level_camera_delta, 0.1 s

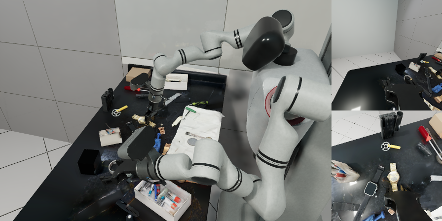R -77 779 942, -18 97 14, 58 -1 82, 37. L -157 588 484, -72 56 41, 50 0 87, 63. Camera 804, 0 61 79, 100 1 0

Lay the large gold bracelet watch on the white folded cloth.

R499508494499499500501
